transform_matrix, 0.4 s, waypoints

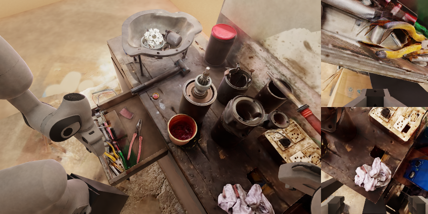R 328 -307 315, -2 0 -100, 1 -100 0, 76. L 186 378 -13, -39 -16 -91, -14 -96 23, 0. Camera 149 3 770, 43 22 -88, 47 -88 1
right matrix: 1.000 0.011 -0.017 0.328 0.011 -1.000 0.004 -0.307 -0.017 -0.004 -1.000 0.315; gripper: 0.076
left matrix: 0.908 -0.144 -0.394 0.186 -0.221 -0.963 -0.156 0.378 -0.356 0.229 -0.906 -0.013; gripper: 0.000

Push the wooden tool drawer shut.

right matrix: 1.000 0.010 -0.016 0.328 0.010 -1.000 0.004 -0.308 -0.016 -0.004 -1.000 0.315; gripper: 0.078
left matrix: 0.903 -0.153 -0.401 0.177 -0.229 -0.962 -0.150 0.377 -0.363 0.227 -0.904 -0.039
